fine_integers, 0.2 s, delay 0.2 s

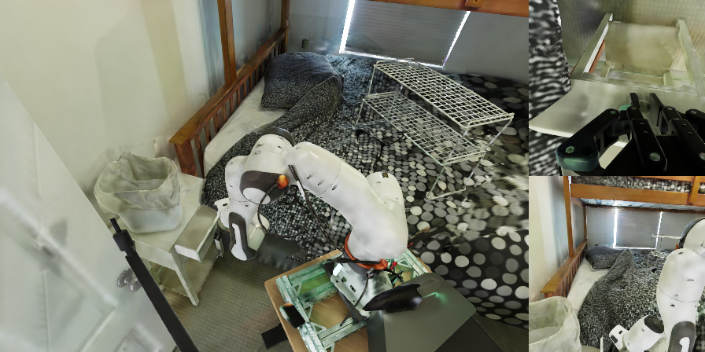R 442 375 -125, 42 20 -88, -71 68 -18, 19. Camera -297 464 970, 64 -27 -72, -39 -92 0
44235,37465,-12532,-10946,24164,172,1923

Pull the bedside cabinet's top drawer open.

41570,34659,-12537,-11026,24897,-157,4704
